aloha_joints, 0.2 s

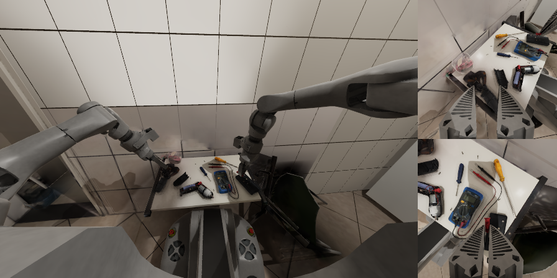R joints 19 -39 -120 -88 114 -61 -11, 277 -167 82, 11 8 -99, 63 -78 0, 11. L joints 48 64 29 -108 -23 69 -56, 304 272 134, 31 -35 -88, -74 -67 0, 65. Base. Camera -241 28 607, 86 -2 -50, -2 -100 1
[0.844, 1.112, 0.511, -1.884, -0.404, 1.203, -0.978, 0.54, 0.334, -0.673, -2.095, -1.538, 1.985, -1.064, -0.197, 0.09, 0.000, 0.000, 0.000]

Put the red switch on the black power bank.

[0.844, 1.112, 0.511, -1.884, -0.404, 1.203, -0.978, 0.54, 0.321, -0.665, -2.098, -1.465, 1.959, -1.074, -0.154, 0.04, 0.000, 0.000, 0.000]
